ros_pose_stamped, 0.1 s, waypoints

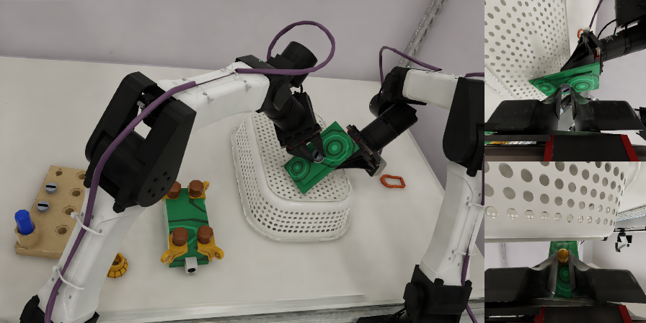R 315 -197 124, -23 69 -69, -95 -31 0, 22. L 306 -152 167, 20 -69 -70, -10 -72 69, 20. Camera -249 190 731, 66 -24 -71, -15 -97 19
right_pose: {position: {x: 0.3151, y: -0.1973, z: 0.1240}, orientation: {x: -0.744, y: 0.539, z: 0.320, w: 0.230}}
right_gripper: {position: 0.0219}
left_pose: {position: {x: 0.3064, y: -0.1524, z: 0.1670}, orientation: {x: 0.921, y: -0.007, z: 0.111, w: 0.374}}
left_gripper: {position: 0.0202}

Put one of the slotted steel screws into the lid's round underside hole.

right_pose: {position: {x: 0.3157, y: -0.1962, z: 0.1265}, orientation: {x: -0.744, y: 0.538, z: 0.326, w: 0.226}}
right_gripper: {position: 0.0000}
left_pose: {position: {x: 0.3059, y: -0.1525, z: 0.1671}, orientation: {x: 0.922, y: -0.007, z: 0.109, w: 0.373}}
left_gripper: {position: 0.0460}
